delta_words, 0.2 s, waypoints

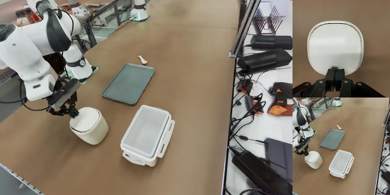R -378 480 353, 0 100 0, -41 0 -91, 0. Camera 645, -9 76 65, 99 11 0

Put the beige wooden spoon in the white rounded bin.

R left 25 up 43 away 13 tipaway 0 open 40
